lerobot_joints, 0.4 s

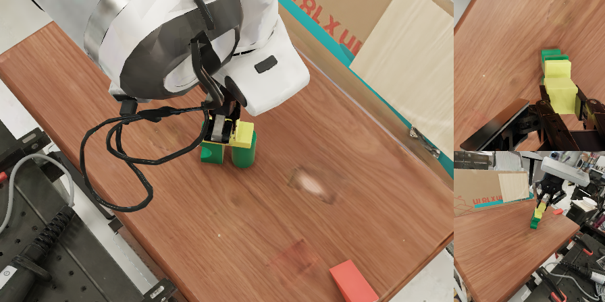R joints -17 17 14 -132 -9 149 53, 529 -20 103, 0 1 -100, 75 66 1, 29. Camera 290 -321 812, 27 34 -90, 78 -62 0
{"j1.pos": -17.3, "j2.pos": 16.9, "j3.pos": 14.0, "j4.pos": -131.8, "j5.pos": -8.9, "j6.pos": 149.2, "j7.pos": 52.9, "grip.pos": 33}

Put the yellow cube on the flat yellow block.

{"j1.pos": -16.6, "j2.pos": 17.7, "j3.pos": 13.7, "j4.pos": -131.3, "j5.pos": -10.2, "j6.pos": 149.4, "j7.pos": 54.0, "grip.pos": 0}
